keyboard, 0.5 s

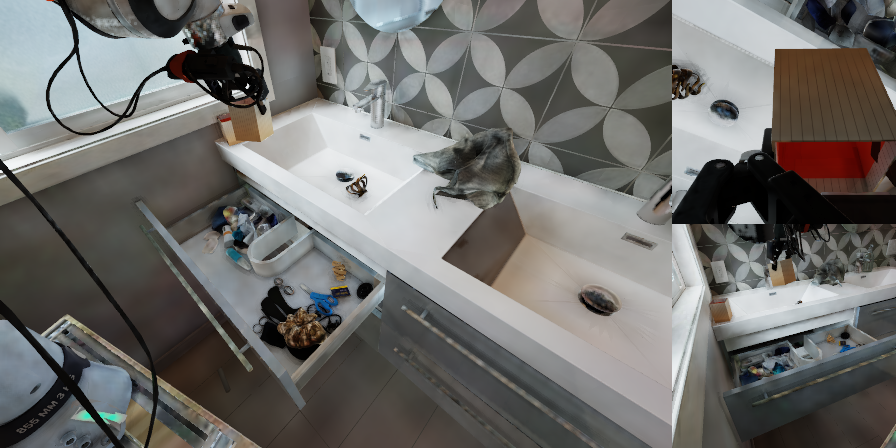R -228 263 685, 12 96 26, -95 4 29, 72. Camera 447, -4 69 72, 100 6 0

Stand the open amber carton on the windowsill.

> a43 r41 w97 i2 q19 x39
